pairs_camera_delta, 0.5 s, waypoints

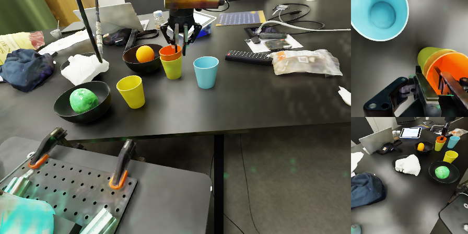R 16 -229 602, -2 72 69, -99 8 -11, 21. Camera 361, -14 -70 -71

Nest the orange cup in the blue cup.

position x=+5 y=+0 z=+6 rotation rx=+0.4 ry=+0.0 rz=-0.7 grip=+1
